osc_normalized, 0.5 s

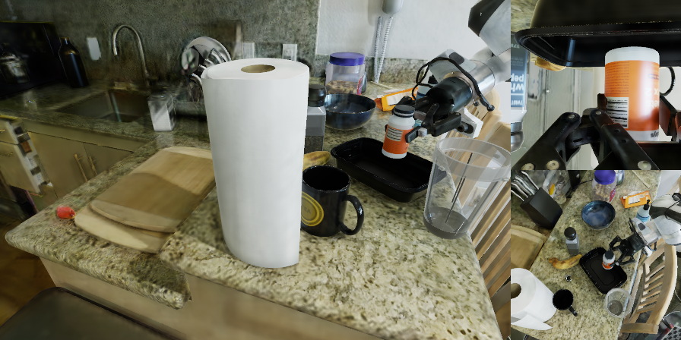R 550 -26 103, 19 89 -41, -98 21 1, 50. Camera 270 566 373, 68 -51 -53, -60 -80 -2

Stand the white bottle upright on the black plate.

[0.001, -0.001, -0.005, 0.009, 0.005, -0.001, 0.77]
